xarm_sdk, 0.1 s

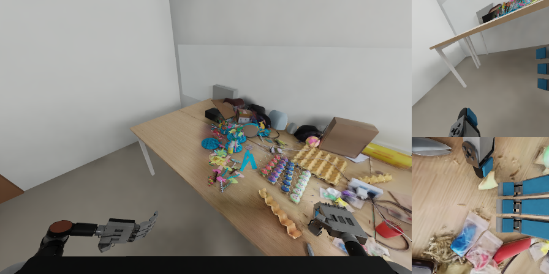R 377 -521 20, -16 -4 -99, -57 82 6, 19, tips -98 -67 135, -93 -102 130, -64 -113 122, -39 -128 118. L 457 433 -93, 88 28 -37, 28 -96 -5, 144, tips -104 36 147, -157 205 127, -127 221 126, -94 234 127. Base. Camera 123 1 729, 81 0 -58, 0 -100 0
right.set_servo_cartesian([376.8, -520.5, 19.8, 176.5, -9.0, -144.8])
right.set_gripper_position(111)
right.move_thumb(-98.1, -67.2, 134.8)
right.move_index(-93.0, -102.0, 129.9)
right.move_middle(-64.3, -112.6, 121.9)
right.move_ring(-38.7, -128.1, 118.4)
left.set_servo_cartesian([456.8, 432.7, -92.7, -172.2, -67.8, 8.9])
left.set_gripper_position(847)
left.move_thumb(-104.2, 35.6, 147.1)
left.move_index(-156.9, 204.6, 127.0)
left.move_middle(-126.6, 221.1, 126.3)
left.move_ring(-94.5, 234.5, 126.8)
base.move(0.0, 0.0, 0.0)

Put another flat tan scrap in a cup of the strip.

right.set_servo_cartesian([376.7, -521.0, 28.8, 176.5, -9.0, -144.8])
right.set_gripper_position(107)
right.move_thumb(-97.8, -67.1, 134.9)
right.move_index(-92.9, -101.9, 129.8)
right.move_middle(-64.7, -113.4, 122.5)
right.move_ring(-38.9, -128.5, 118.7)
left.set_servo_cartesian([456.7, 432.6, -92.7, -172.2, -67.8, 9.0])
left.move_thumb(-104.5, 35.6, 147.1)
left.move_middle(-126.6, 221.2, 126.2)
left.move_ring(-94.5, 234.6, 126.8)
